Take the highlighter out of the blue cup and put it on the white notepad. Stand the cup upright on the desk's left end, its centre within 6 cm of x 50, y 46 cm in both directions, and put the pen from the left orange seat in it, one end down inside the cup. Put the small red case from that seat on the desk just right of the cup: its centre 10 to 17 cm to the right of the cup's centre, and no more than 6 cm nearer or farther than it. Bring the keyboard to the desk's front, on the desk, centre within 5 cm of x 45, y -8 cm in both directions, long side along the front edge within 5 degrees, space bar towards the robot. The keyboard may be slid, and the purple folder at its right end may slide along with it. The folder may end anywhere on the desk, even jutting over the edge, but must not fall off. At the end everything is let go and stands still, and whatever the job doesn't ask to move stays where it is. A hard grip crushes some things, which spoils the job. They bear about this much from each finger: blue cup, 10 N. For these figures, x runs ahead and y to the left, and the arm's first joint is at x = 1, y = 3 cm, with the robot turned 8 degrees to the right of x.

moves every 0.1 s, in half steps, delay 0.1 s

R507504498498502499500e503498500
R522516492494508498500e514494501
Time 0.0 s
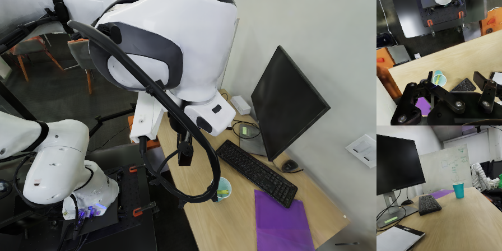C548 R499598308494600505493494600088e384533297

R544536484491518495500e530490501
R572560473483528492500e549484503
R596584467479536488500e569478504
R612602466474540484500e587476506
R621616471475544480500e602476507
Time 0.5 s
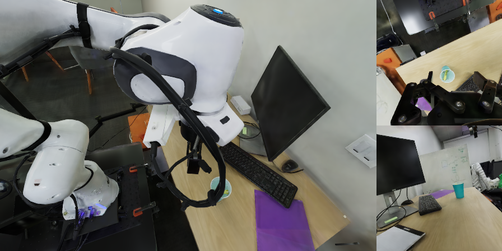C548 R509606304499600498507502600088e390531297

R623626478476544476500e611478512
R621634487478542473500e618484515
R614638499483538471500e620488519
R601640512487534469500e622494523
R587638526493528471500e618502528
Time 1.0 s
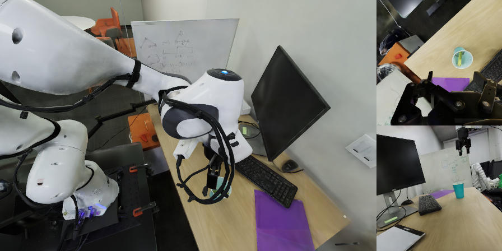C548 R531630301512598483534512593088e409528300

R569632535498524473500e613506529
R553622543504520475500e603512528
R538610546508516478500e588514527
R525594543509512482500e574514523
R514572537508508486500e556512519
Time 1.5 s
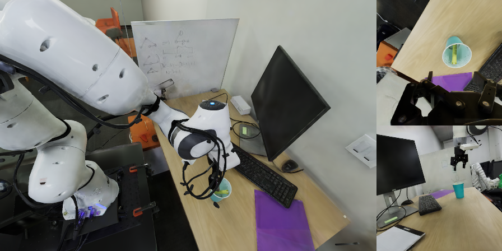C548 R541654308525595480547506588088e428529305

R509548527508506491500e537510512
R506522518505504494500e518506507
R505506509504502495500
R505498504
R503496503
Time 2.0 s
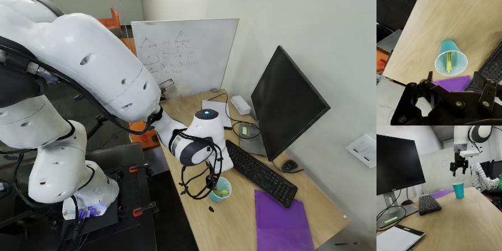C548 R542663312528594482550502587088e435531308

R503496503
R502496501
hold
hold
hold
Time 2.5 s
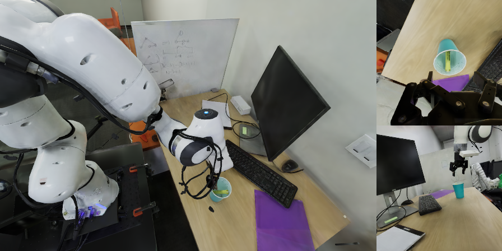C548 R543662313529594483550500587088e435531308

hold
hold
hold
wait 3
R506506499498506499460
R510514498500510497460
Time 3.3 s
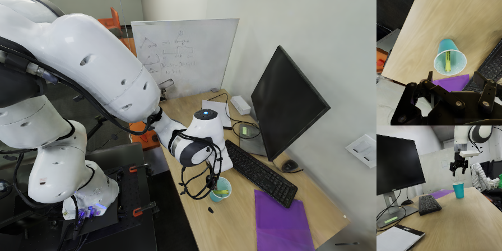C548 R543662312529594483550500586086e435531308

R517526495500514497460
R522538495500516500460
R529554493500512500466
R536564490499508502475
R540570488497504500485
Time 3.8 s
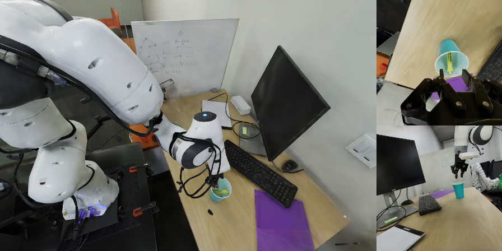C548 R543666312529594481557499582041e438532308

R543574488497502500494
R543572488
R541568487
R540560488
R537552492
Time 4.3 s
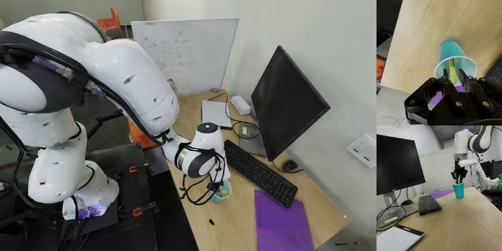C548 R546677309528594481558499582031e448536311

R533544493
R532540495
R528530497
R525522497
R522516498
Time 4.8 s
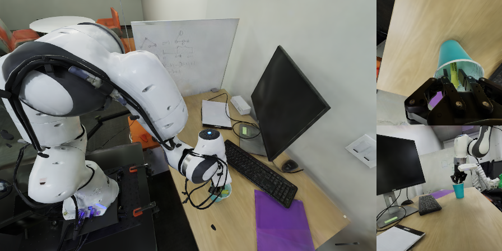C548 R548682308528594481558499582030e454539313

R521512499
R518512499497500500469
R518512499497500500469
R516512500497500500473
R512510502499500502483
